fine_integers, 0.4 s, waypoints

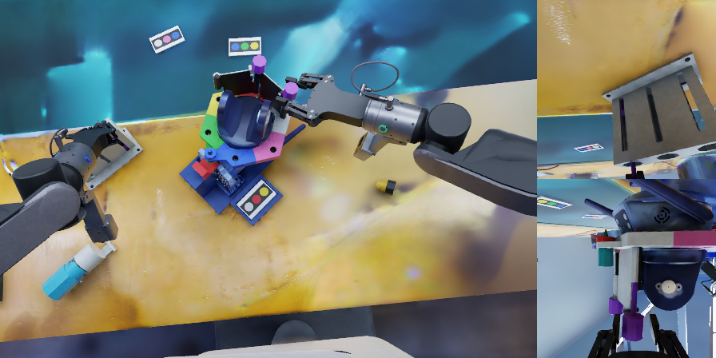R 470 -40 198, 47 86 -18, -86 49 12, 34. L 477 319 124, 69 7 -72, -7 100 4, 5. Camera 151 -13 854, 25 3 -97, -9 -99 -6
47023,-4040,19834,-8400,16331,8585,3358,47654,31938,12401,-615,23808,770,524

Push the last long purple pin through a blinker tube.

45804,-6565,20475,-8367,16352,8456,4276,47574,31919,16268,-565,23918,833,0
